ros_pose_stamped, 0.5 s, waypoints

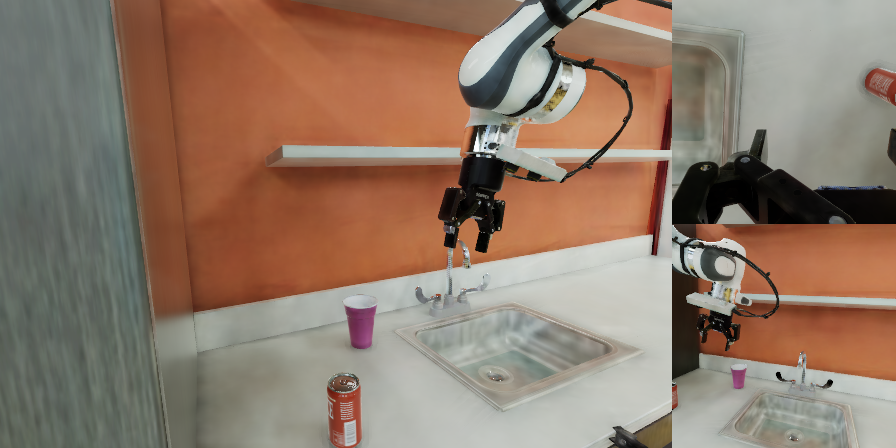R 399 26 301, 1 23 -97, -14 96 22, 87. Camera -47 463 438, 92 -38 -14, -39 -92 -3
pose: {position: {x: 0.3991, y: 0.0263, z: 0.3006}, orientation: {x: -0.071, y: 0.991, z: 0.114, w: 0.015}}
gripper: {position: 0.0871}

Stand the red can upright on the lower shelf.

pose: {position: {x: 0.3827, y: 0.2113, z: 0.1846}, orientation: {x: -0.245, y: 0.952, z: 0.076, w: 0.169}}
